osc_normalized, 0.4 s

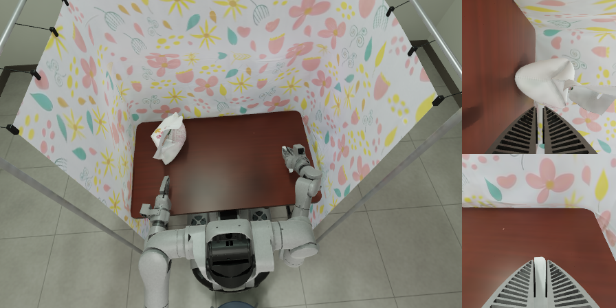R 547 -336 77, 80 14 -58, 13 -99 -5, 17. L 419 299 88, 99 -9 -14, 15 4 99, 9. Camera -199 -3 1386, 49 -2 -87, -8 -100 -2

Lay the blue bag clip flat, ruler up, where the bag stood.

[-0.001, 0.147, 0.041, 0.104, -0.063, -0.037, 1.00, 0.002, -0.074, 0.018, -0.021, 0.009, -0.045, 0.76]
